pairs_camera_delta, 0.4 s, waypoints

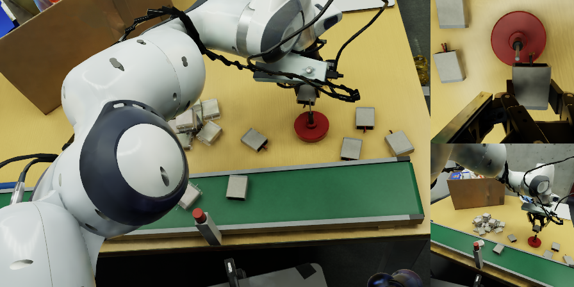R 204 -116 962, 31 52 80, -90 -11 42, 41. Camera 871, -22 -50 -84

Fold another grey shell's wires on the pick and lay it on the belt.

position x=+15 y=+11 z=-15 rotation rx=-0.2 ry=+0.3 rz=+0.4 grip=-40
